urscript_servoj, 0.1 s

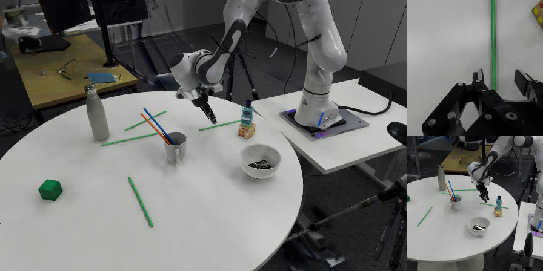R joints -26 27 10 -119 -11 119 -6, 439 -149 47, -45 1 -89, 2 100 0, 51. Camera 940 903 772, -33 -75 -57, -92 40 0
servoj([-0.4522, 0.4765, 0.1795, -2.0764, -0.1972, 2.0817, -0.1102])
rq_move(105)

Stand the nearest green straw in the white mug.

servoj([-0.4497, 0.4815, 0.1782, -2.0709, -0.1949, 2.0778, -0.1159])
rq_move(104)
